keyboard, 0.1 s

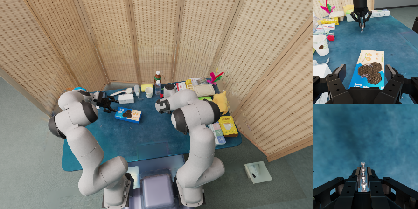R 110 1198 689, 6 100 -3, -9 -2 -100, 11. L -316 1110 686, 89 45 -4, -6 4 -100, 70. Camera 1259, 0 84 54, 100 0 0

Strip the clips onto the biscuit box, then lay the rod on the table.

R> d9 f6 w1 j1 x11
